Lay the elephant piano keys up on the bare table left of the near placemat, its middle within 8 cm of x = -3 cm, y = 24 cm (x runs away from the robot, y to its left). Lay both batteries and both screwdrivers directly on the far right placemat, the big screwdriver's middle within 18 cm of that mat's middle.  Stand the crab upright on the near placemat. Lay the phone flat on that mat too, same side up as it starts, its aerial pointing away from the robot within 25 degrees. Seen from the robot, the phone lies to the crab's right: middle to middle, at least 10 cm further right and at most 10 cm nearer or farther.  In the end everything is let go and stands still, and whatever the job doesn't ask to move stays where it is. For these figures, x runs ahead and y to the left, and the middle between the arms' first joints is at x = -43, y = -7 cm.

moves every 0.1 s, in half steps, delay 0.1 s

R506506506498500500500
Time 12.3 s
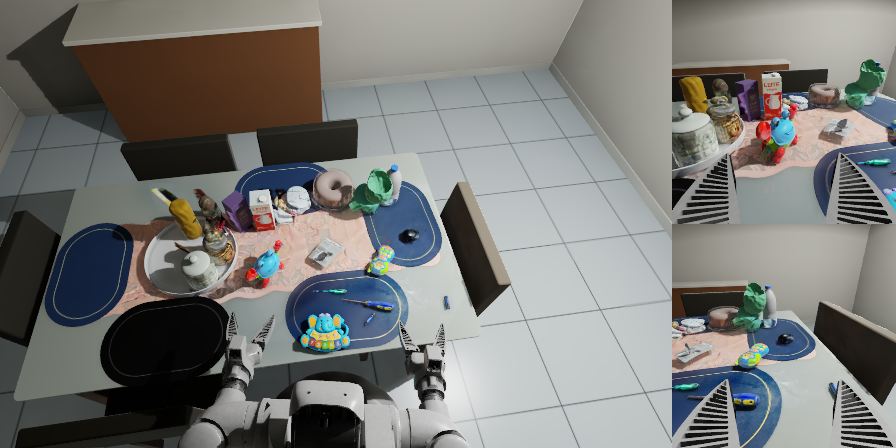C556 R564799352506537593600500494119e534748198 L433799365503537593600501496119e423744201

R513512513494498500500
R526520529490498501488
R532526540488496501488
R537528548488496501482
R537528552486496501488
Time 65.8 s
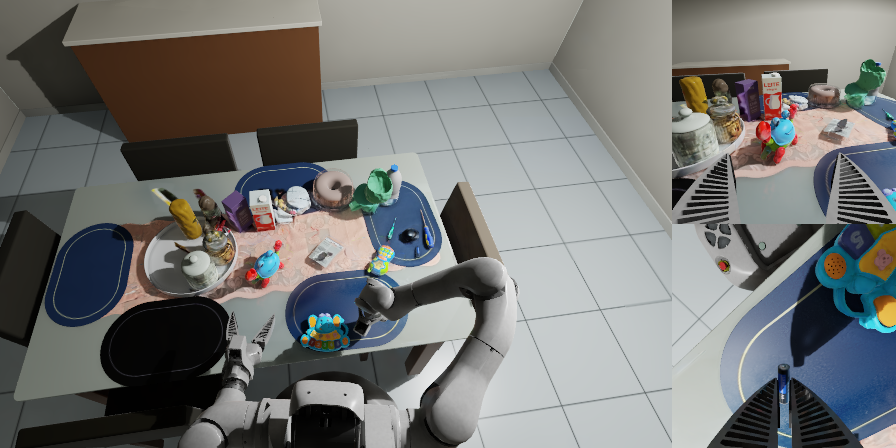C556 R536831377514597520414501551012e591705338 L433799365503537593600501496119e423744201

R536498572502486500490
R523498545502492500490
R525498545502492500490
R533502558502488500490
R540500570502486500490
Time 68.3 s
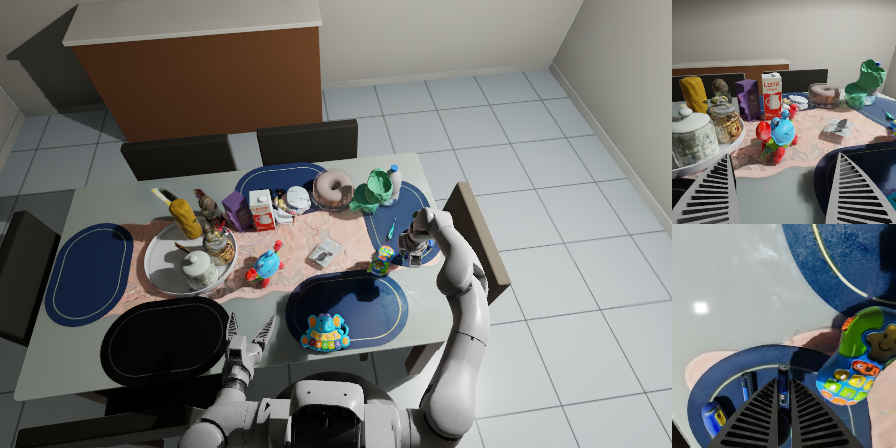C556 R567834440501596526400500505012e579722344 L433799365503537593600501496119e423744201

R506530498
R506520498
R506512498498498498518
R506508496498498498518
R506506496500500498515
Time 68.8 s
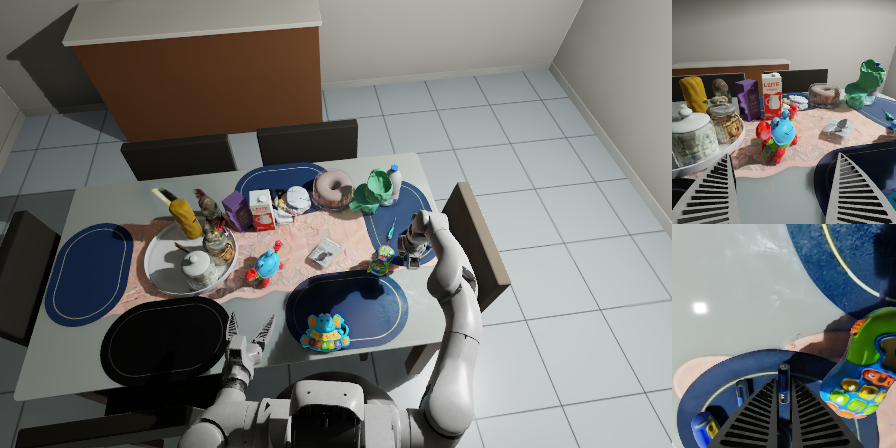C556 R567838440501597526400500505020e576727345 L433799365503537593600501496119e423744201

R508506498
R506500504
R504500506
R504500504
R502490500
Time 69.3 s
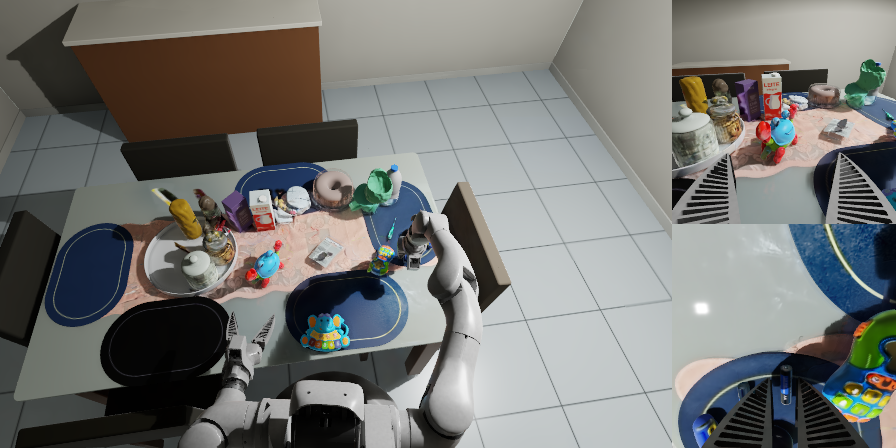C556 R567839440502597526400501505027e577726345 L433799365503537593600501496119e423744201

R502480498
R502464502
R502456504
R500458504
R498464500
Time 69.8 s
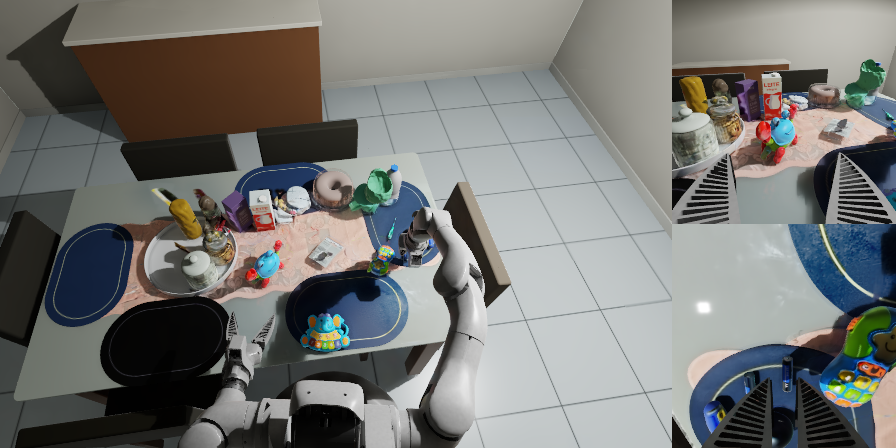C556 R568831440503597526400501505027e579722345 L433799365503537593600501496119e423744201

R498480498
R496492498
R496498498
R496498498
R496498498
R496498498
hold
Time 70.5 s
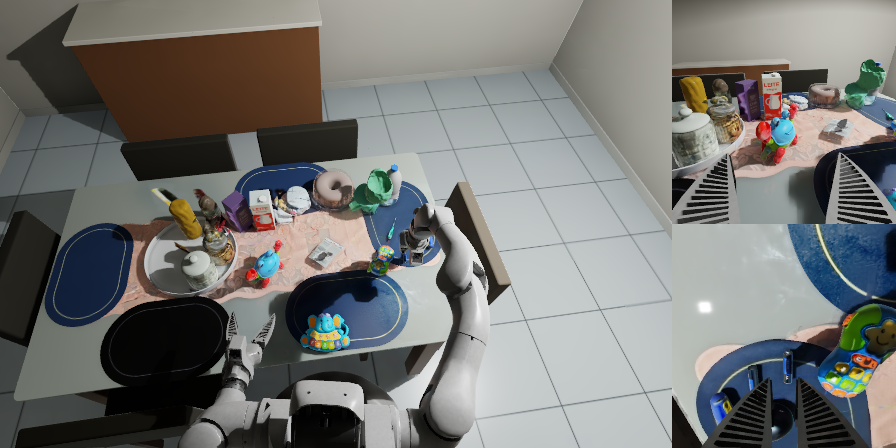C556 R568829440502597526400501505027e579719345 L433799365503537593600501496119e423744201

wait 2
R498490500
R498482500
R486474499498506500509
R476470495498512500509
R458472494498520500522
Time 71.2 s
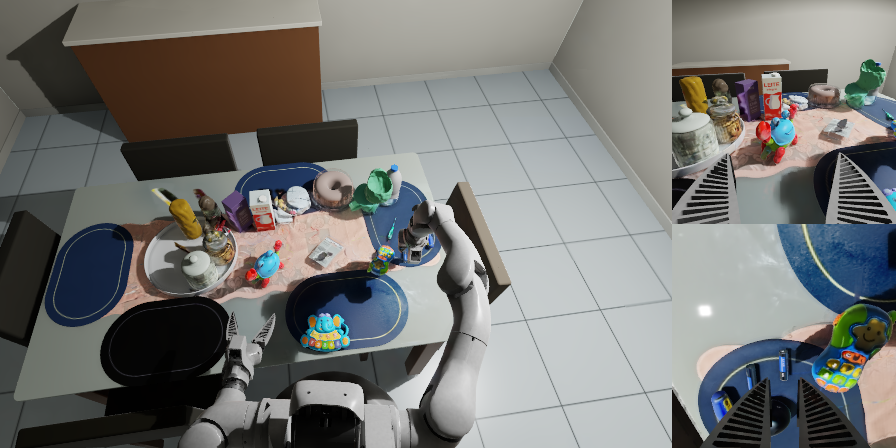C556 R565825438503597524400501509034e579717345 L433799365503537593600501496119e423744201

R446478495498526502519
R444490495498526500529
R450500495500524500522
R458506494500520500511
R474504497500514500500
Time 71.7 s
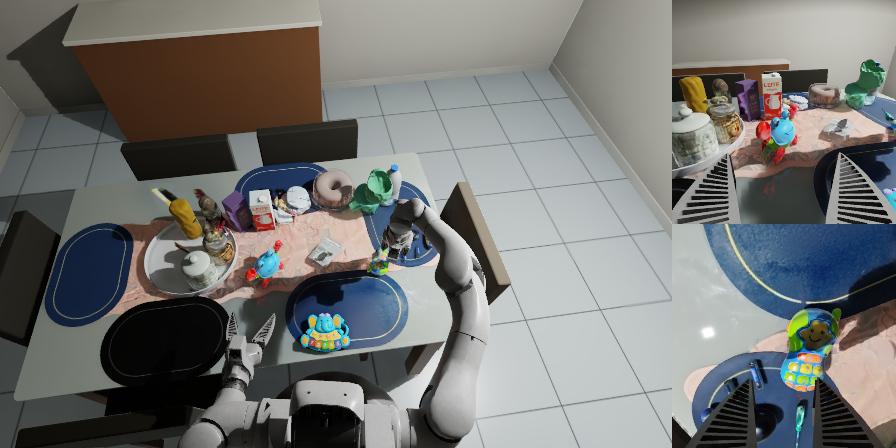C556 R552822436507598520405500531071e576716346 L433799365503537593600501496119e423744201

R478508501500510500516
R480512499498510500516
R484514499498508500509
R488512499500506498500
R490510499500506498500
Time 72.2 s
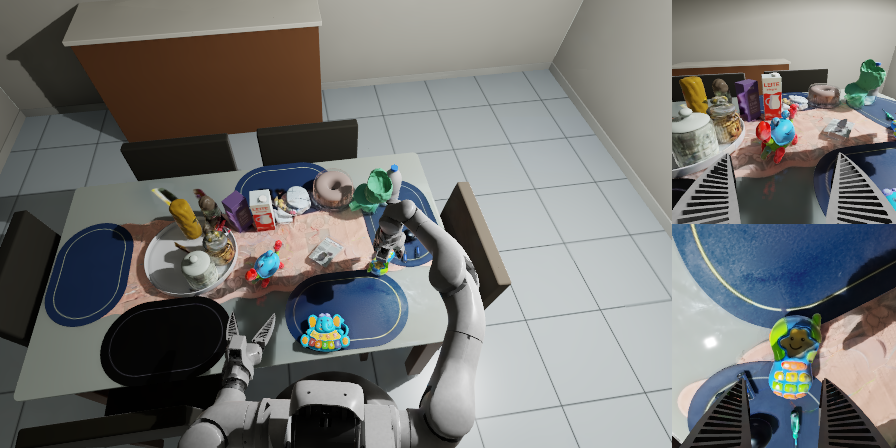C556 R548824435508598519408501538086e573717347 L433799365503537593600501496119e423744201

R488508499500506500500
R490510501
R492510500500506500500
R490508499500506500500
R496506502
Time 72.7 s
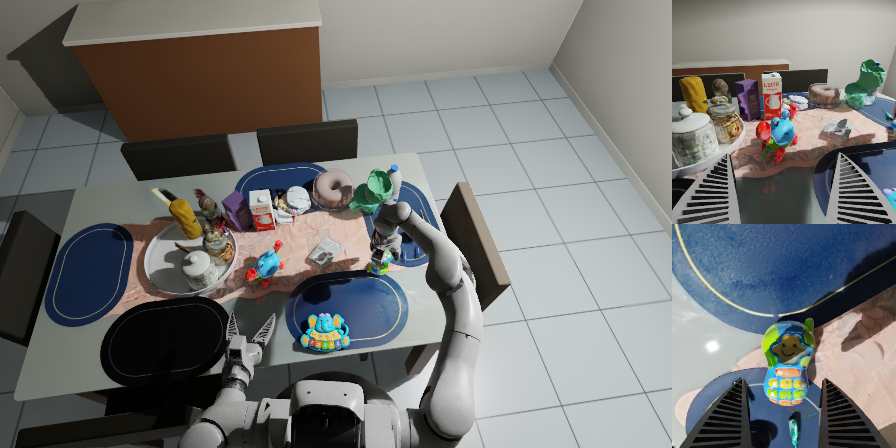C556 R545825435509598518409501542086e572718347 L433799365503537593600501496119e423744201

R498504500e502512498
hold
R510508499
R508506502
R506504502
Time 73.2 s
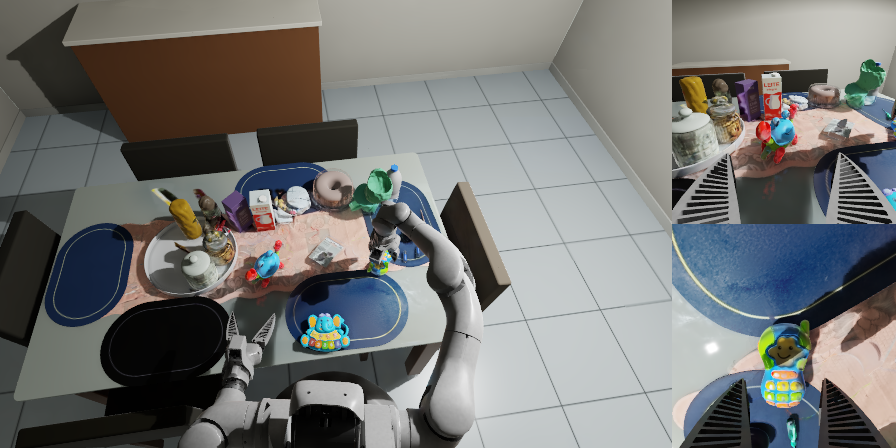C556 R544825434508598518409500542086e572719347 L433799365503537593600501496119e423744201

R506502502
R504502500
hold
hold
hold
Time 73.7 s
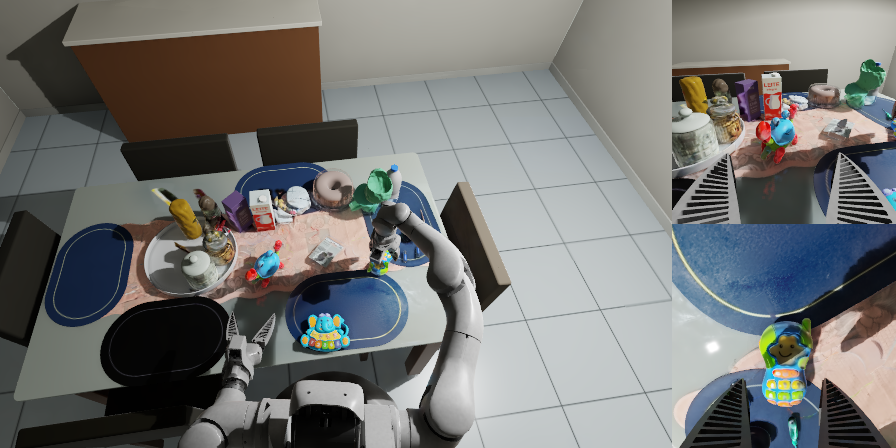C556 R545826435509598518409501542086e572720347 L433799365503537593600501496119e423744201

hold
R500508502
R500514502
R498526500
R498534500
R498542500500498500500
R498546498
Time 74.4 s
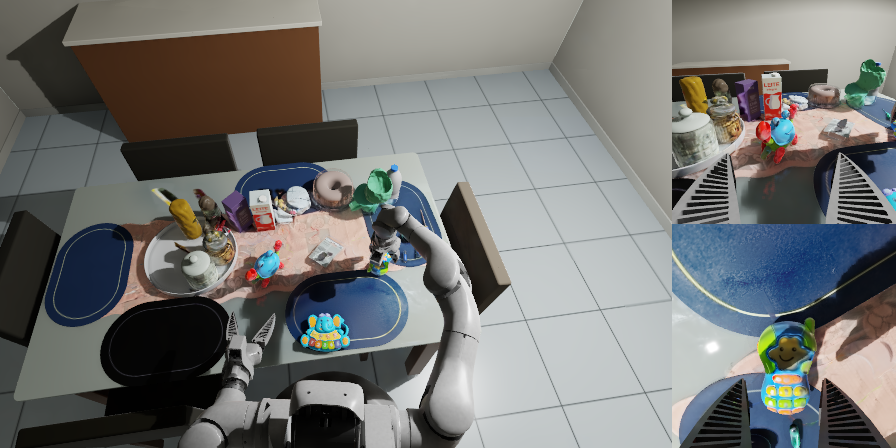C556 R545832436509598519410500543086e570724347 L433799365503537593600501496119e423744201

R496540496
R496530496
R496518496
R498510496
R498504498498498500460
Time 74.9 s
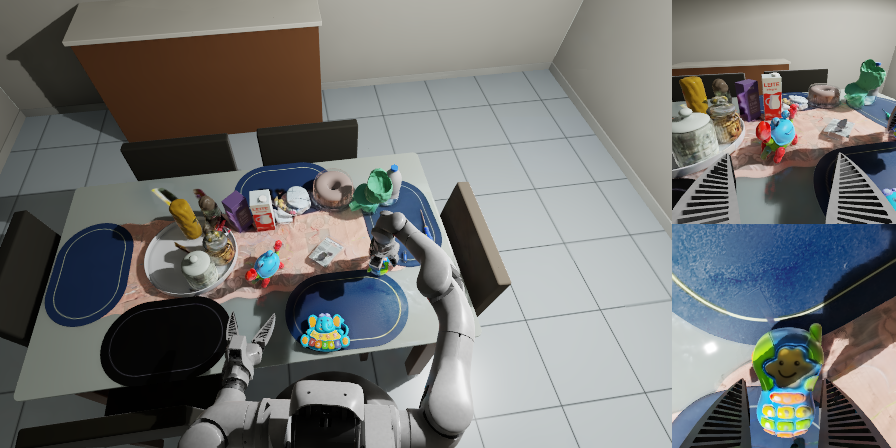C556 R545839435509598519409501543086e568729347 L433799365503537593600501496119e423744201

R498502498498498500460
R496502496500498500460
R494500496500498502460
R496500496498498502460
R496500496498498500460
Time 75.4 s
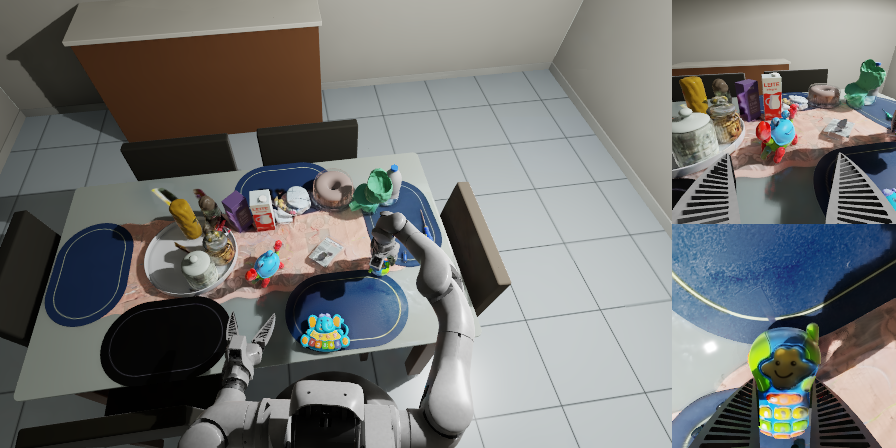C556 R546839436509598519409501542062e568729347 L433799365503537593600501496119e423744201

R494494498
R496488498
R496478498
R498468502
R500464506
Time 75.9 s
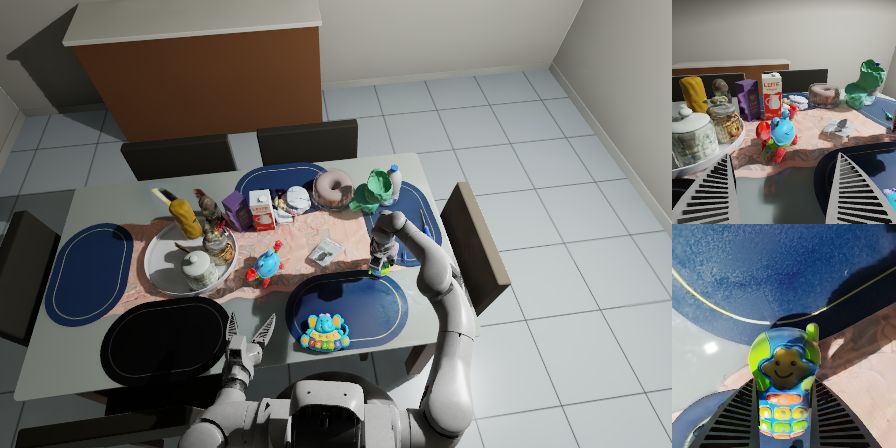C556 R545837434509598517409502541062e568728347 L433799365503537593600501496119e423744201

R500462506
R498468506
R498474508
R496482506
R496488506
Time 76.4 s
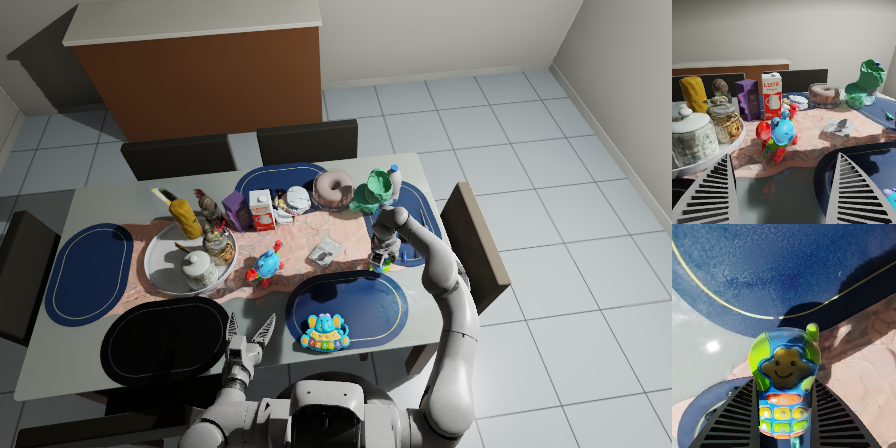C556 R545831434510598518409502541062e570723347 L433799365503537593600501496119e423744201

R496492506
R496494504
R494494502
R496494504
R498494504
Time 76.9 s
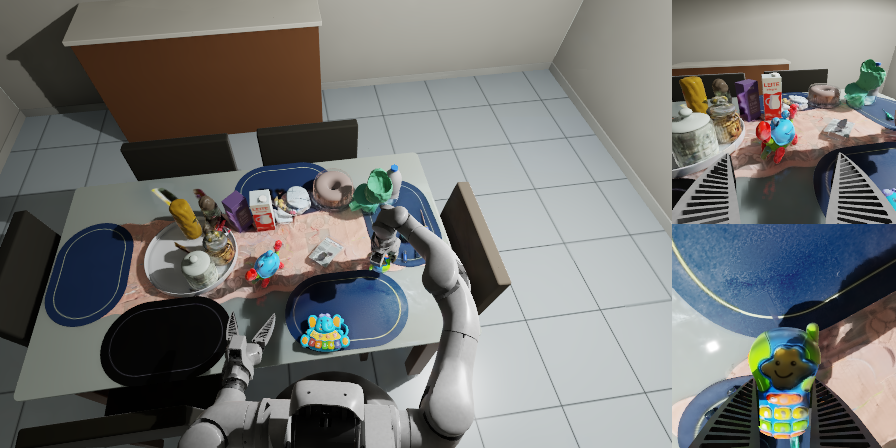C556 R545831435509598518409501541062e570723347 L433799365503537593600501496119e423744201

hold
hold
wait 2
R500500496500504500490
R500500494500510500490
R501500490502518500490
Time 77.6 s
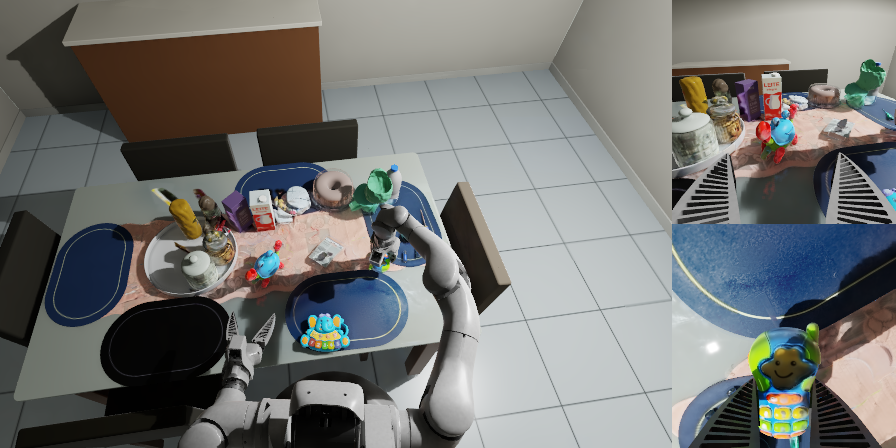C556 R545830434510598517410501544062e571722347 L433799365503537593600501496119e423744201

R503500486502524500490
R505498482500532500490
R505496480500538500490
R507498478502538500490
R507498476502538500490
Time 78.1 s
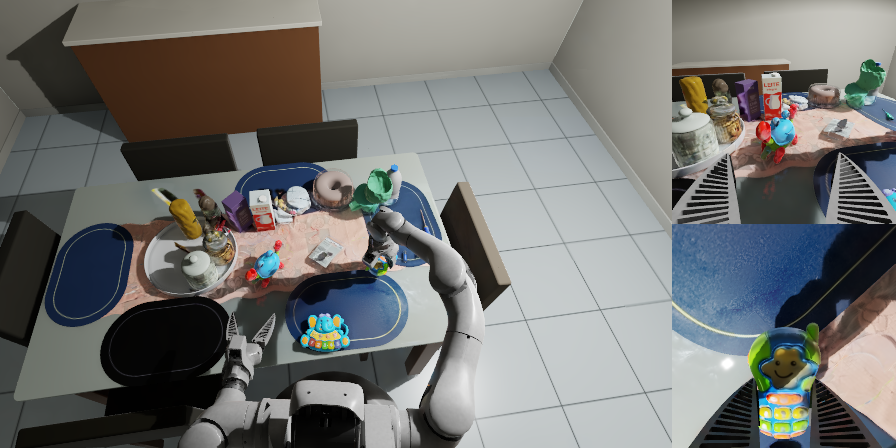C556 R545830428514598514426501567062e574720347 L433799365503537593600501496119e423744201

R507498474502538500490
R505498476502538498490
R507498476500538498490
R505498476500538500490
R504502472500538500490
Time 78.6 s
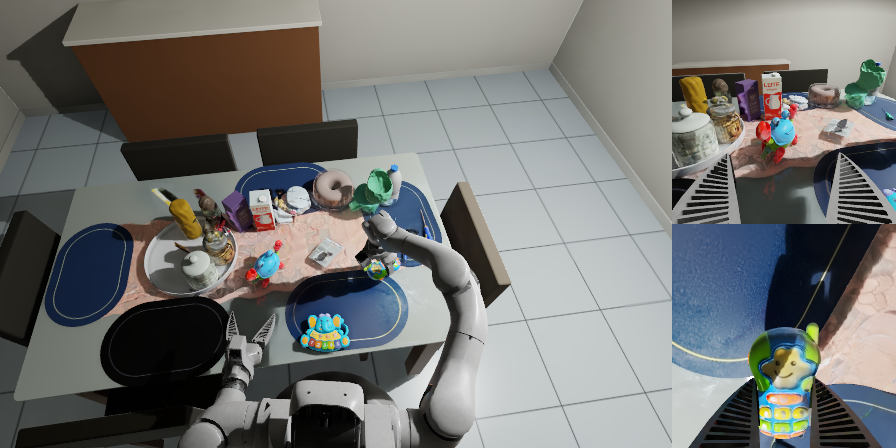C556 R545829421517598509453500588062e574719347 L433799365503537593600501496119e423744201

R504502472500538498490
R504504470500538498490e486494505
R502504470500538498490e484494505
R507498478502538498490
R505498478502538498490
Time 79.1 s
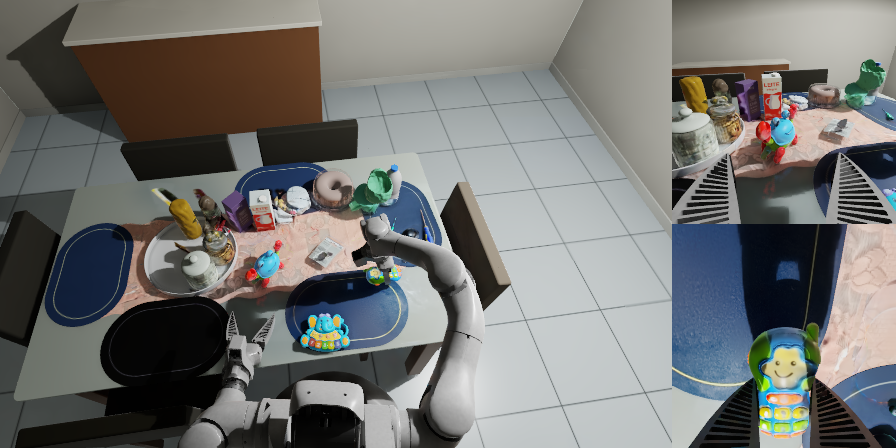C556 R546829414519598502482501598062e572719347 L433799365503537593600501496119e423744201

R507502474500538498490
R504504472500538498490
R507504474502538498490
R506504472502538498490
R508504469500538498490
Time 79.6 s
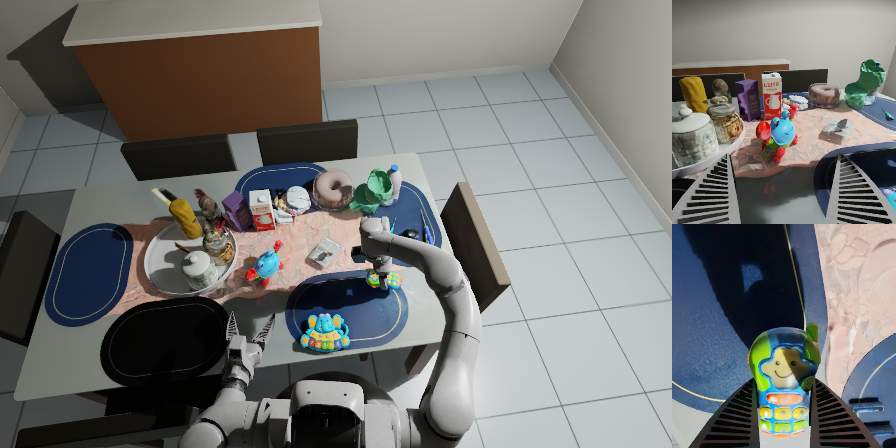C556 R545829407519598497516500599062e569721348 L433799365503537593600501496119e423744201

R510506469498540498490
R510506471500540498490
R508506469500538498490e492510500
R512506465498538498490e492506500
R515500475500538496490
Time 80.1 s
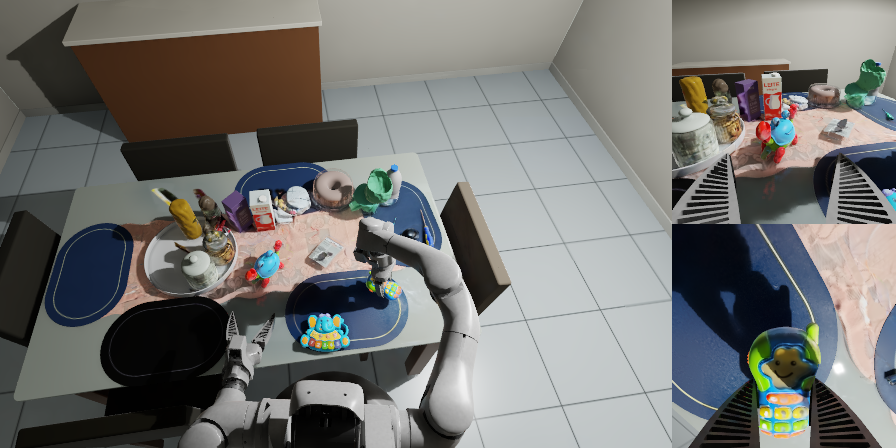C556 R545829398516598489551501586062e567723348 L433799365503537593600501496119e423744201

R511500473500540496490
R515494483502538494490
R513490487504538496490
R513490485504536496490
R517494481502536496490
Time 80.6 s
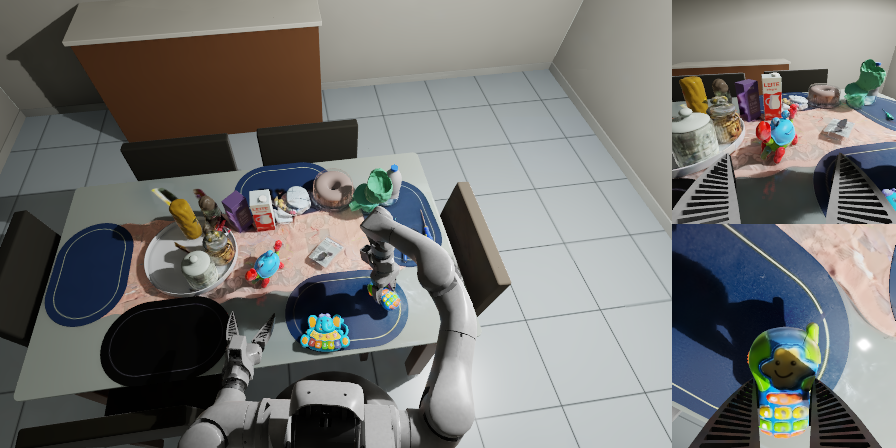C556 R543829390510598483578502563062e566718349 L433799365503537593600501496119e423744201

R521496479502538496490
R523498477500538496490e528466494
R519498481502538496490e526452493
R508498492504532496490
R509504489502530498490
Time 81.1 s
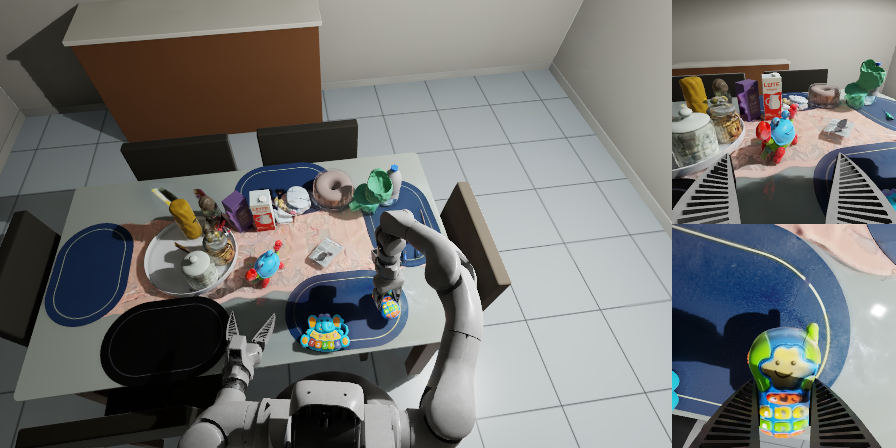C556 R543829383505598480594502533061e573712347 L433799365503537593600501496119e423744201

R511520487502524498490
R512530491502516498490
R508534492500508498490
R510536491
R510528493
